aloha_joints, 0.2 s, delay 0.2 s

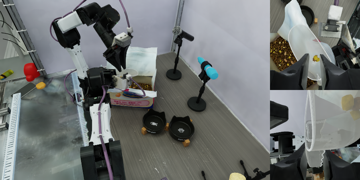R joints 81 71 55 5 20 85, 84 117 315, 46 87 -19, 4 -23 -97, 27. L joints -55 76 105 -71 6 5, 162 52 365, 34 -66 -67, -89 -46 1, 18. Camera 8 -529 843, 24 65 -72, 94 -34 0
[-0.960, 1.328, 1.825, -1.239, 0.097, 0.087, 0.21, 1.421, 1.247, 0.955, 0.090, 0.343, 1.486, 0.31]

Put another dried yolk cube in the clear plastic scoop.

[-0.964, 1.339, 1.838, -1.256, 0.084, 0.080, 0.20, 1.421, 1.247, 0.955, 0.090, 0.343, 1.486, 0.00]
